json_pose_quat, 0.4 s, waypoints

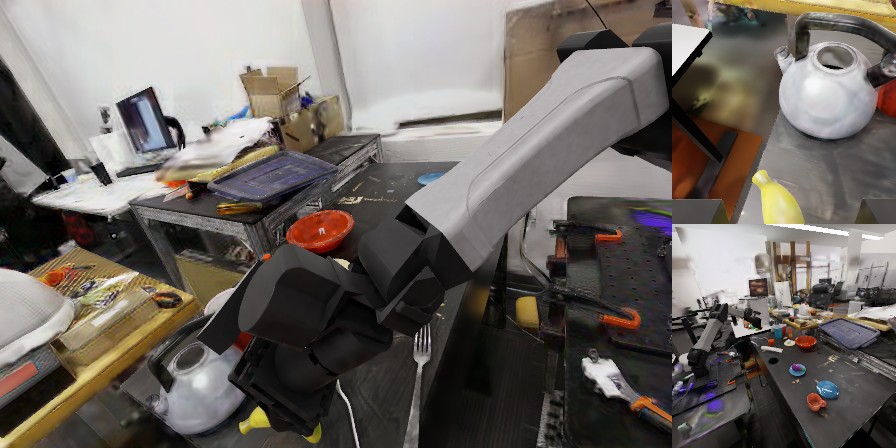R 467 425 85, 75 26 -61, 30 -95 -4, 24. Camera 229 544 439, 55 -69 -47, -83 -51 -22
{"arm": {"position": [0.467, 0.425, 0.085], "rotation": [0.084, -0.887, -0.126, -0.435], "gripper": 0.024}}

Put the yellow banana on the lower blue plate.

{"arm": {"position": [0.472, 0.261, 0.117], "rotation": [0.033, -0.894, 0.000, -0.447], "gripper": 0.000}}
